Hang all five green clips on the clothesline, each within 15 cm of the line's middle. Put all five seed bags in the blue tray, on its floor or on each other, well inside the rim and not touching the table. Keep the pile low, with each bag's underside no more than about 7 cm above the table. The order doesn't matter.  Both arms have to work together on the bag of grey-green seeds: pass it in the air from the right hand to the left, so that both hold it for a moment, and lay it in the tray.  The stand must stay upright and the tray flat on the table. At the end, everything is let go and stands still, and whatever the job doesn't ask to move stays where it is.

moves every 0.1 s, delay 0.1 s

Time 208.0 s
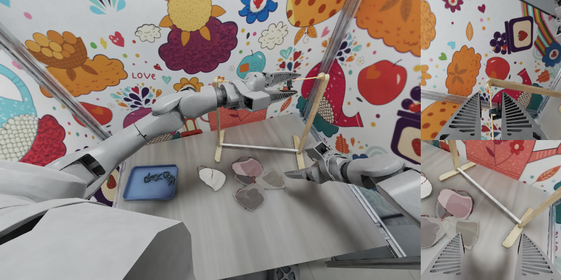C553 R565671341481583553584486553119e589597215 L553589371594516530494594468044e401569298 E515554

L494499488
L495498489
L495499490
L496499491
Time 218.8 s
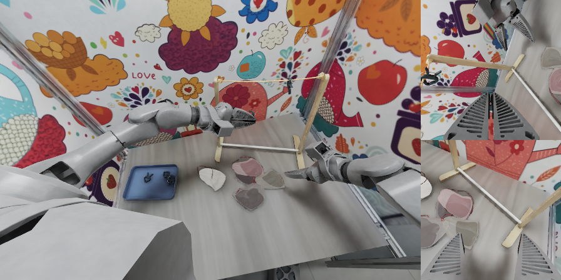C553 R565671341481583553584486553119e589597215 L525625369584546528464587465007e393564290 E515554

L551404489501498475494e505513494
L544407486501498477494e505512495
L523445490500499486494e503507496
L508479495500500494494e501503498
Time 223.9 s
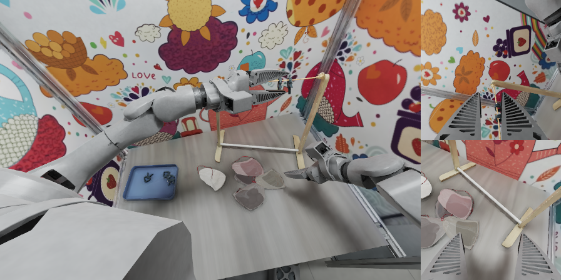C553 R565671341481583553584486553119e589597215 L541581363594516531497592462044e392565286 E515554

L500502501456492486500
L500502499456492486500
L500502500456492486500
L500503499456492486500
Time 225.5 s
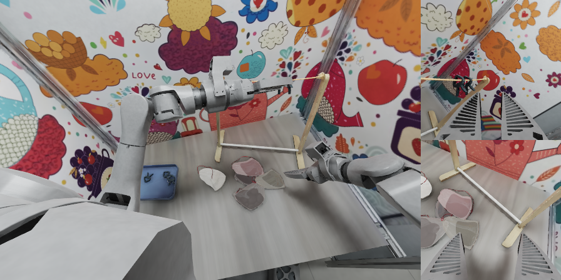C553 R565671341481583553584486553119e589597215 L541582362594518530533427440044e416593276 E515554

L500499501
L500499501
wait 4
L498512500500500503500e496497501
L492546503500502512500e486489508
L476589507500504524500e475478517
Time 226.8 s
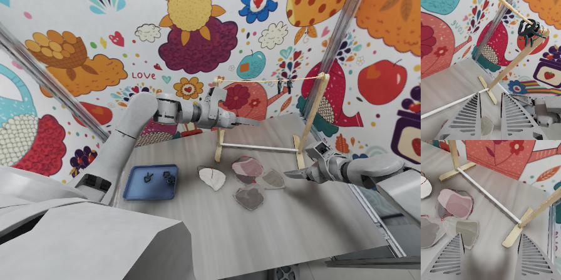C553 R565671341481583553584486553119e589597215 L516635368574563524562452437044e403579286 E515554

L417551510498500522500e483471509
L401555509498500525500e483469509
L415538508498499520500e487474506
L463513502499500509500e494488503
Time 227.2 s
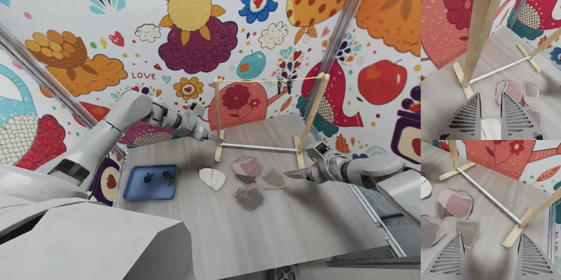C553 R565671341481583553584486553119e589597215 L480659373548585522574474438044e395567290 E515554

L491502500
hold
L499501498
L499501498
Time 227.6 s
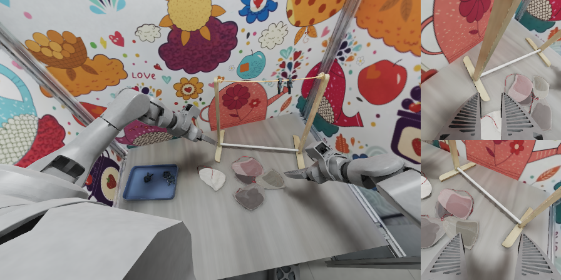C553 R565671341481583553584486553119e589597215 L474661373544587522575478438044e394565291 E515554

L499501498
L500501498
hold
L491507500499499501500e499499499
L465525500497498505500e498495501
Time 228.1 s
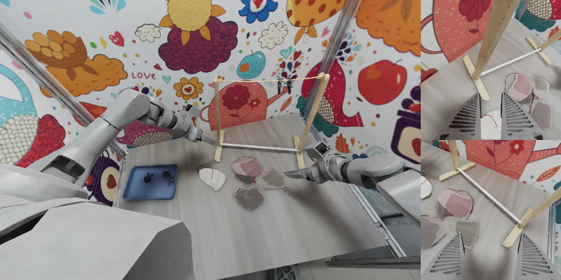C553 R565671341481583553584486553119e589597215 L474662373543588522576478438044e394564291 E515554

L430545500495496510500e496489503
L396555495493496515500e494484505
L369554486491496519500e494481506
L357543476490496520500e494481505
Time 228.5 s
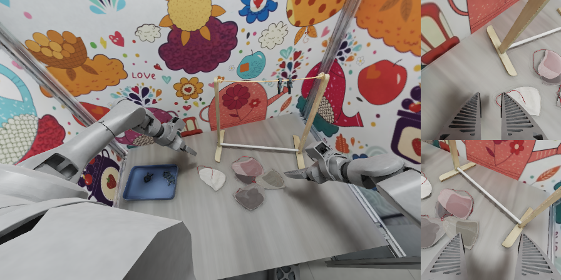C553 R565671341481583553584486553119e589597215 L441682370527595514581486443044e392560292 E515554

L361527469490497519500e495482504
L384512468491498516500e495485503
L426502480495499510500e497490501
L471498494499500504500e498495500
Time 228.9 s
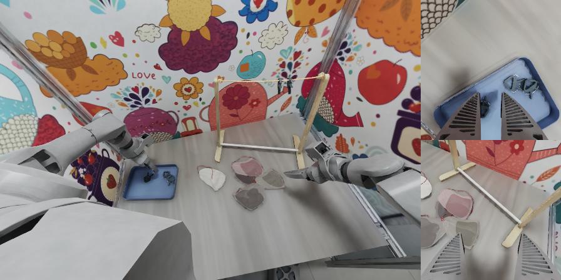C553 R565671341481583553584486553119e589597215 L390693357502600501585499447044e391554294 E515554

L495499500
hold
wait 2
L500504502500494500500
L498506503500488500500
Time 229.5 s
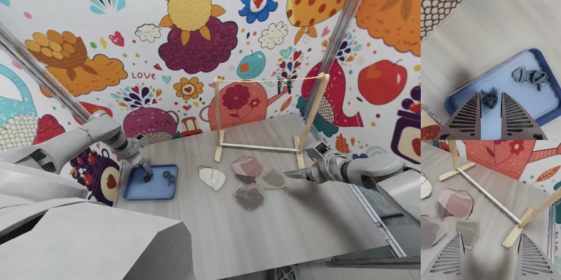C553 R565671341481583553584486553119e589597215 L386693356500600500586500449044e391554294 E515554

L497506506501486500500
L497506505501486500500
L498510503500491500500
L499513502500497500500
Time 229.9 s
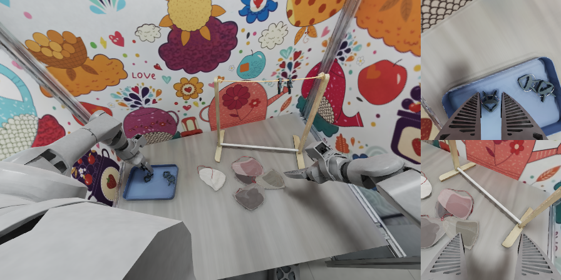C553 R565671341481583553584486553119e589597215 L385695357500600500593500463044e393557295 E515554

L500514504
L502514503
L503513502
L502508503
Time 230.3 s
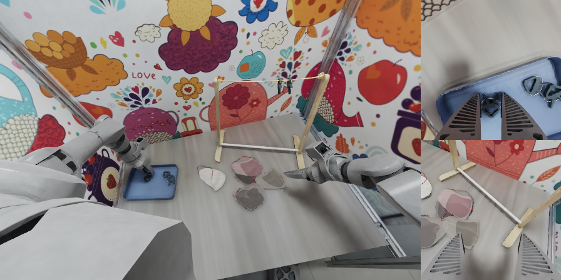C553 R565671341481583553584486553119e589597215 L384701357499600500594501465044e395561297 E515554

L502502503
L502499503
L502499501500500500478
L502499501500500500478
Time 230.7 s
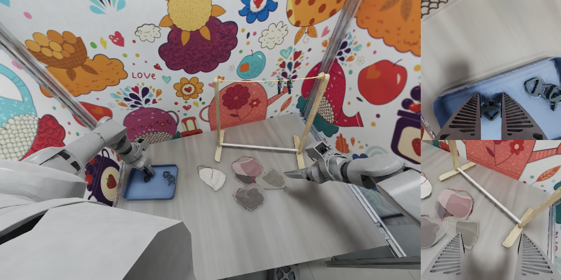C553 R565671341481583553584486553119e589597215 L384703357499600500594501465038e397562298 E515554

L501500501500500500491
L500499501
hold
hold
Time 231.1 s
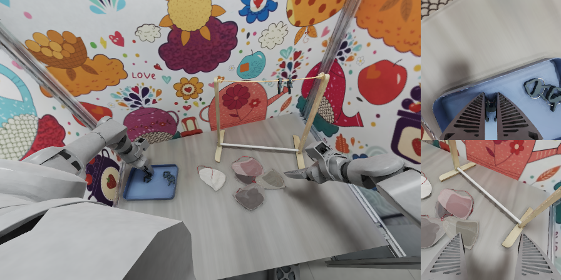C553 R565671341481583553584486553119e589597215 L385702358499600500594501465023e396561298 E515554

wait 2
L500494500500500500494
L500488500500500500494
L499489498500500500495
L498489497500500500481
L497488497500500500481
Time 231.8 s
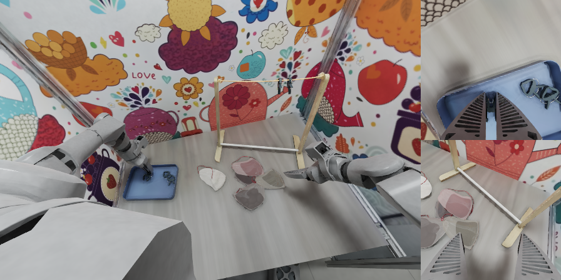C553 R565671341481583553584486553119e589597215 L386698359500600501594500465012e395559297 E515554

L496487497499500501494
L496487497499500501494
L499485499500500500494
L499491498
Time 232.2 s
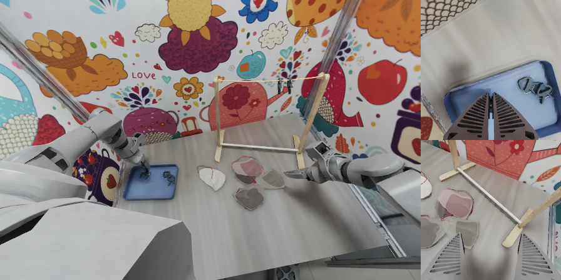C553 R565671341481583553584486553119e589597215 L385692359500600501594500465006e392556296 E515554

L498499496500521501494e495483502
L499501497500542501494e494478503
L496493508502549500494
L499494507501550499494
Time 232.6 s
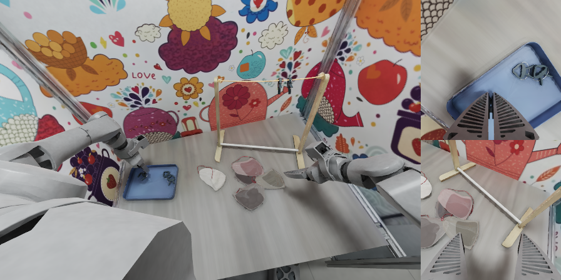C553 R565671341481583553584486553119e589597215 L385692356499600500573501432006e390551296 E515554

L501496504500550499494
L502497504500550499494
L502498502500549499494
L502498501500549498494
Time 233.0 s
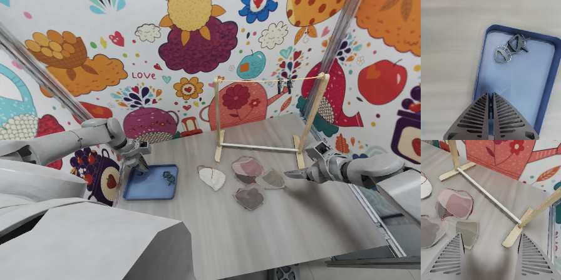C553 R565671341481583553584486553119e589597215 L384692357499600500509500400006e389547296 E515554

L502497501500550498494
L504498503501550498494
L508498505501549498494
L509498504500549498494
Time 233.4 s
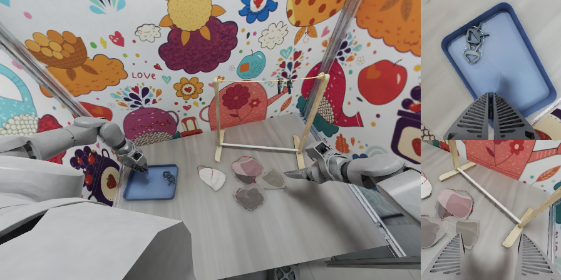C553 R565671341481583553584486553119e589597215 L382692357498600500440499420006e391547299 E515554

L510498504500549497494
L512497504499549496494
L511497503499551497494
L510496502499555497494
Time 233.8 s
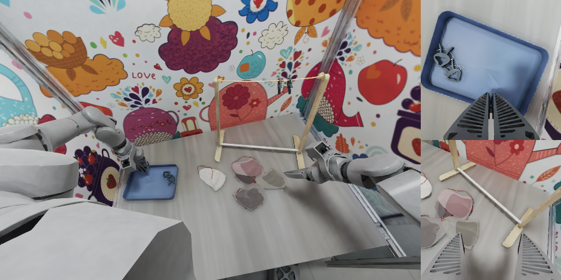C553 R565671341481583553584486553119e589597215 L382692357498600501403498474006e394546304 E515554

L510496501499538497494
L508495500499521498494
L508496503500505498494
L503499501
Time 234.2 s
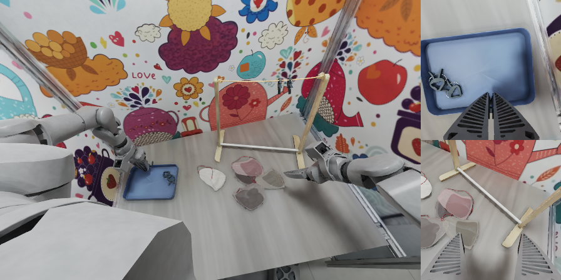C553 R565671341481583553584486553119e589597215 L384691358500600500401500515006e394544306 E515554

L502500499
L503500498
L503500498
L502500498
L502500498
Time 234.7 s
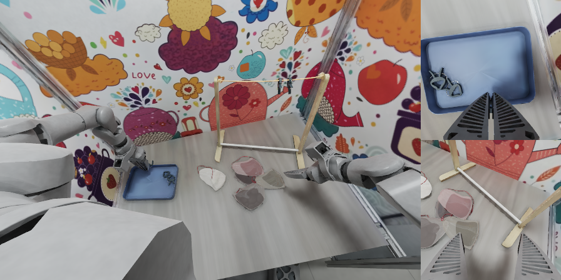C553 R565671341481583553584486553119e589597215 L384691358500600500401500515006e394543306 E515554

hold
L506500501500500499494e500499500
L522499505501501496494e501499501
L545498512502502491494e502498504
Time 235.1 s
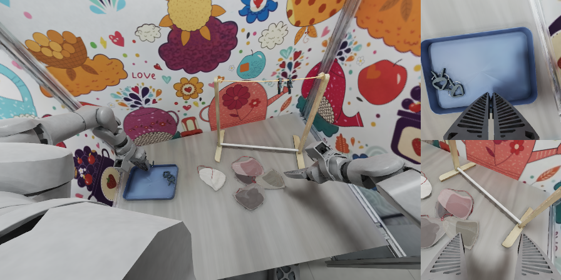C553 R565671341481583553584486553119e589597215 L388691358503600499401503515006e395543307 E515554

L566495519504503487494e504497507
L588489525505503483494e505495509
L603480527505504479494e507494511
L616471524504504476494e508493513
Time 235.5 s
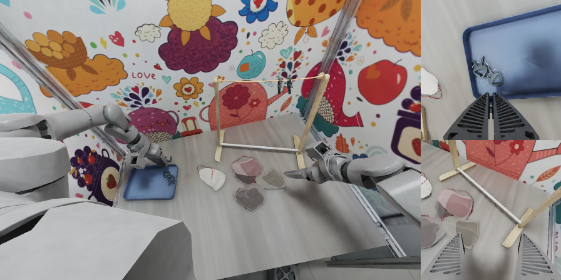C553 R565671341481583553584486553119e589597215 L416689362522597502404522519006e396542309 E515554

L626459519504504474494e509490514
L630447514503503473494e509487514
L628434511502502472494e509485514
L623425504501501472494e510483514
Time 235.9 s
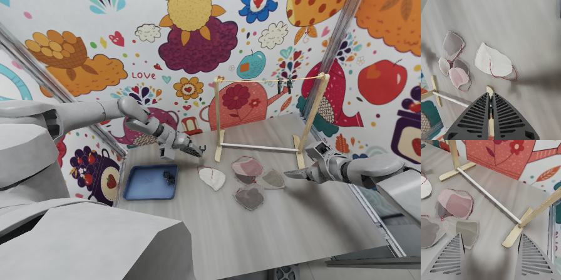C553 R565671341481583553584486553119e589597215 L467673364557582501420555522006e400538314 E515554

L614417497499500472494e509480513
L603410496497498473494e509478512
L589409495496496475494e509476511
L575411495495495477494e508475509
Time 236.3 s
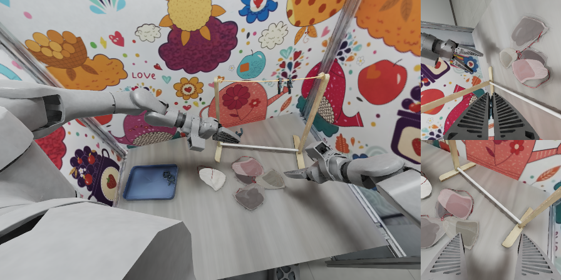C553 R565671341481583553584486553119e589597215 L511642359584554499446583514006e403532319 E515554

L562413499493493479494e508474508
L548421501492492482494e507474506
L536430505492491485494e505473504
L526440509492489487494e504474502
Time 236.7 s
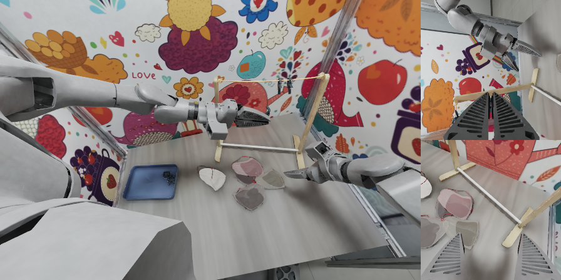C553 R565671341481583553584486553119e589597215 L533611356596529504471596496006e406522322 E515554

L517450511492488490494e504474500
L509459513492488492494e503475499
L503467515493489494494e502478498
L499476515494490496494e501480497
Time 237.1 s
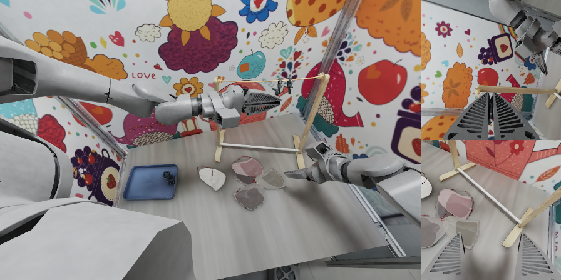C553 R565671341481583553584486553119e589597215 L538595360597518518487596477006e407513322 E515554

L496483514494490498494e500483497
L495488511495492499494e500486497
L496490509498494499494e500490497
L498494506499496499494e500494499
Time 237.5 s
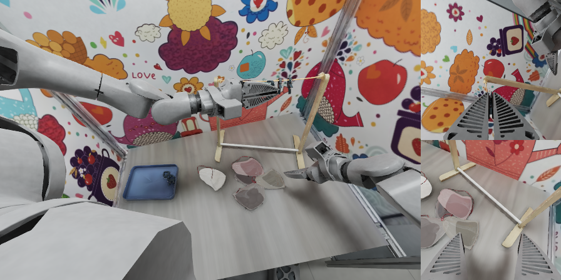C553 R565671341481583553584486553119e589597215 L536589365594517529493594467006e407507321 E515554

L500497502e501497499
hold
hold
hold
